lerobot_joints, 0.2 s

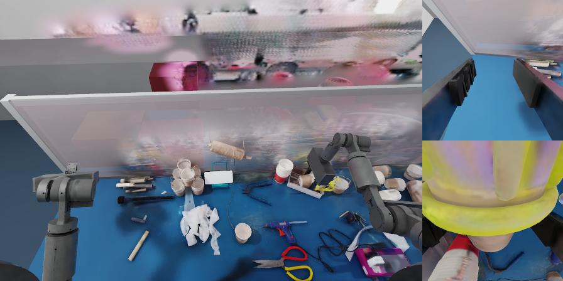R joints 133 -63 -80 -47 9 95 83, 643 -497 80, 0 7 -100, -100 3 0, 74. L joints 76 103 -89 -118 48 90 -6, 521 527 301, 64 34 -69, 27 -94 -21, 44. Torso joints 194. Base. Camera 59 0 960, 71 1 -71, 0 -100 -1
{"right_j1.pos": 132.9, "right_j2.pos": -62.6, "right_j3.pos": -80.5, "right_j4.pos": -47.2, "right_j5.pos": 9.3, "right_j6.pos": 94.7, "right_j7.pos": 83.4, "right_grip.pos": 77, "left_j1.pos": 76.0, "left_j2.pos": 103.0, "left_j3.pos": -89.2, "left_j4.pos": -117.8, "left_j5.pos": 48.5, "left_j6.pos": 90.0, "left_j7.pos": -5.8, "left_grip.pos": 45, "t1.pos": 193.5, "forward.pos": 0.0, "left.pos": 0.0, "turn_left.pos": 0.0}

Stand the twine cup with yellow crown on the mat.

{"right_j1.pos": 132.8, "right_j2.pos": -62.7, "right_j3.pos": -80.5, "right_j4.pos": -46.8, "right_j5.pos": 9.3, "right_j6.pos": 94.3, "right_j7.pos": 83.4, "right_grip.pos": 76, "left_j1.pos": 76.0, "left_j2.pos": 103.0, "left_j3.pos": -89.2, "left_j4.pos": -117.8, "left_j5.pos": 48.5, "left_j6.pos": 90.0, "left_j7.pos": -5.8, "left_grip.pos": 44, "t1.pos": 193.5, "forward.pos": -0.1, "left.pos": -0.1, "turn_left.pos": 0.0}
